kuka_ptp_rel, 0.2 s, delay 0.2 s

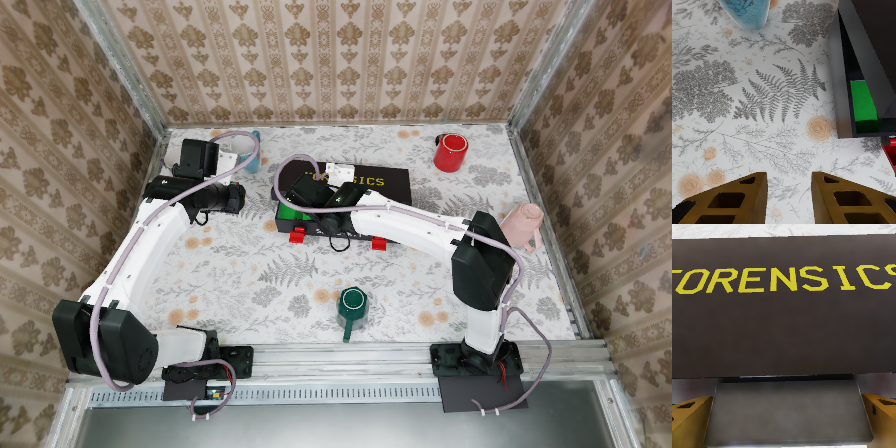R joints 54 108 91 -49 38 56, 328 0 163, 68 -10 -73, -14 -99 0, 70. L joints -13 73 66 -48 -1 0, 328 247 201, 56 -9 -82, -17 -99 0, 19. Camera -159 8 901, 51 0 -86, -1 -100 -1

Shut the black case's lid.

R: PTP_REL {A1 0.41, A2 0.31, A3 -2.62, A4 2.38, A5 -0.34, A6 0.54}
R: GRIP(67.4)
L: GRIP(19.8)
